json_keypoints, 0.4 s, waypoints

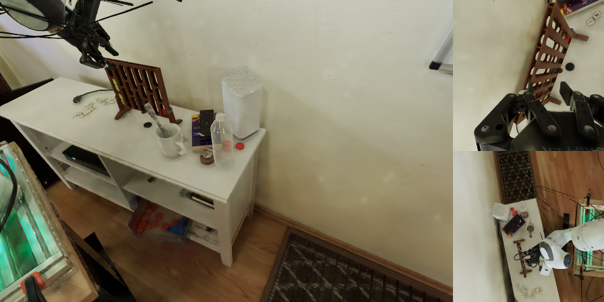R 447 209 276, 55 11 -83, -67 -52 -52, 49. Camera 182 -577 570, 50 52 -70, 69 -72 -4
{"arm": {"points": [380.9, 195.8, 374.8, 470.7, 226.7, 293.7, 424.1, 190.6, 257.8]}}

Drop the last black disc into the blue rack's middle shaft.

{"arm": {"points": [377.7, 193.9, 372.0, 473.4, 195.5, 291.9, 417.8, 213.8, 255.5]}}
